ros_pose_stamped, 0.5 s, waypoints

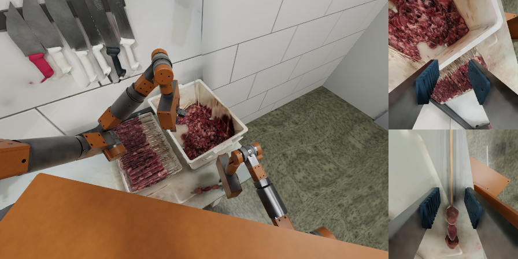R 334 -77 21, 0 1 -100, -90 -43 0, 34. L 450 171 268, 0 -4 -100, -99 -13 0, 39. Base. Head 12 54. Camera 60 11 810, 57 11 -81, 20 -98 1
right_pose: {position: {x: 0.3343, y: -0.0773, z: 0.0211}, orientation: {x: -0.845, y: 0.534, z: 0.001, w: 0.003}}
right_gripper: {position: 0.0345}
left_pose: {position: {x: 0.4495, y: 0.1714, z: 0.2681}, orientation: {x: 0.751, y: -0.660, z: 0.014, w: 0.014}}
left_gripper: {position: 0.0391}
base: {forward: 0.0000, left: 0.0000, turn_left: 0.000}
head: {pan: 0.211, tilt: 0.943}

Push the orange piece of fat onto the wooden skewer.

right_pose: {position: {x: 0.3303, y: -0.0809, z: 0.0451}, orientation: {x: -0.847, y: 0.532, z: 0.001, w: -0.003}}
right_gripper: {position: 0.0359}
left_pose: {position: {x: 0.4496, y: 0.1715, z: 0.2683}, orientation: {x: 0.751, y: -0.660, z: 0.014, w: 0.014}}
left_gripper: {position: 0.0394}
head: {pan: 0.209, tilt: 0.942}
